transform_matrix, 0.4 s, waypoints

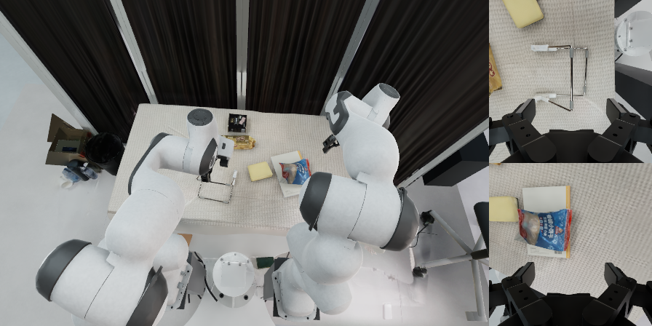R 453 -367 230, -7 20 -98, 32 -92 -21, 85. L 333 105 232, 1 0 -100, -99 10 -1, 85. Camera -122 -34 1190, 45 1 -89, 7 -100 2
right matrix: 0.944 0.321 -0.070 0.453 0.329 -0.923 0.201 -0.367 0.000 -0.213 -0.977 0.230; gripper: 0.085
left matrix: -0.102 -0.995 0.009 0.333 -0.995 0.102 -0.001 0.105 0.000 -0.009 -1.000 0.232; gripper: 0.085

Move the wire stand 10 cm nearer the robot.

right matrix: 0.945 0.321 -0.071 0.453 0.328 -0.923 0.202 -0.367 -0.001 -0.214 -0.977 0.230
left matrix: -0.105 -0.994 0.000 0.332 -0.994 0.105 -0.006 0.105 0.006 0.000 -1.000 0.225
